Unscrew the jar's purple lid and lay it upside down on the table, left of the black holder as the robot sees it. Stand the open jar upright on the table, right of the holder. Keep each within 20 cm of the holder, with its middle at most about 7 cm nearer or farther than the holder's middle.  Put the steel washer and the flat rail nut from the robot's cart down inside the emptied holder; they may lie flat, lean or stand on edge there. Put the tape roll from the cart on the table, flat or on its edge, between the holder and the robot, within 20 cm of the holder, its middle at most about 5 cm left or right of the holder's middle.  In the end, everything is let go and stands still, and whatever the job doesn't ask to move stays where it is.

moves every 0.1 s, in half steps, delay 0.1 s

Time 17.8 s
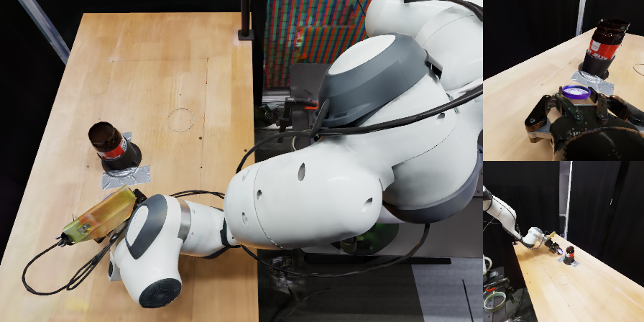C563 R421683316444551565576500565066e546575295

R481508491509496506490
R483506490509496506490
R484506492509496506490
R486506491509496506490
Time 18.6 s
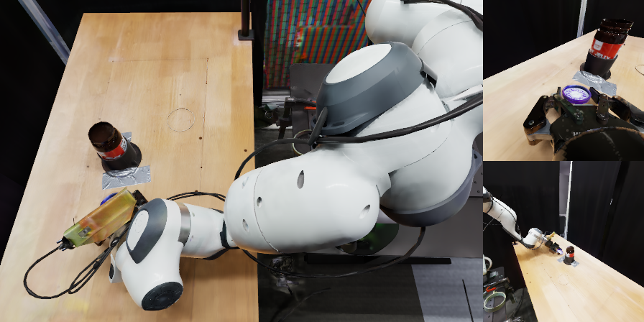C563 R419684315443548566575500566082e546578294

R492500496502500503505
R494496499
R497494502
R500494503
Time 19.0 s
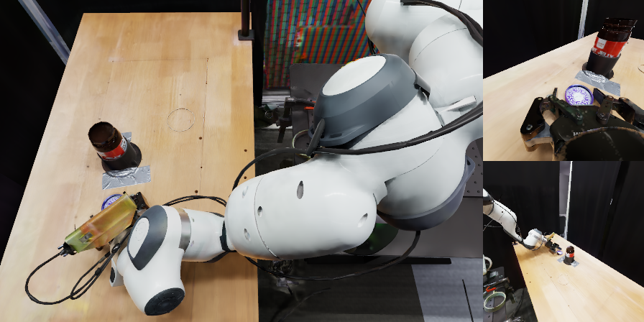C563 R418685314441546567575500566087e546581294

R501496504
R502498503
hold
hold
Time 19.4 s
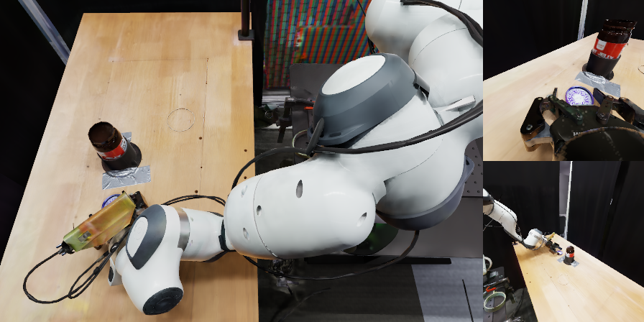C563 R418684315442546567575500566087e546581294

R504498499
R504498499
R504498499
R504500499
R504500499
R506502501
R506502501
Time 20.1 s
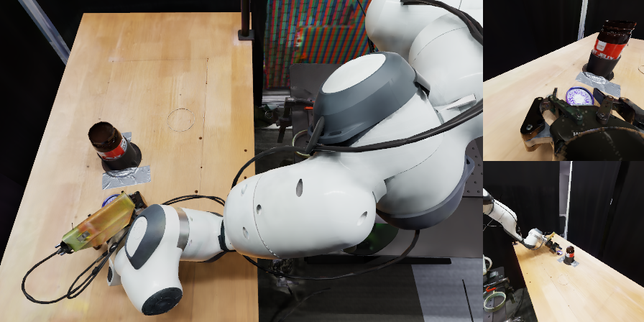C563 R418684314442546567575500566087e546580294

R506504501
R506504501
R504504499
hold
hold
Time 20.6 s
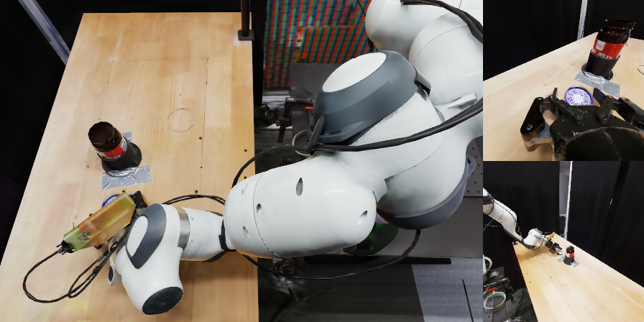C563 R418684315442547567575500566087e546580294

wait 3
R504474495498504497500
R509448488494508495500
R518412497484516489500
R527384510478526484500
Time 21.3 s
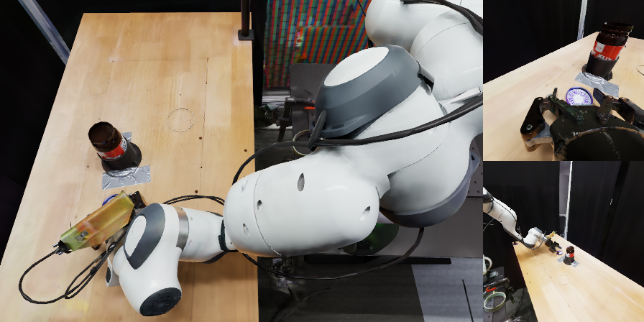C563 R418679313443548566576501565087e546574296

R531390535473530480500
R530408555471532477500
R529432570471532477500
R530450577472530479500
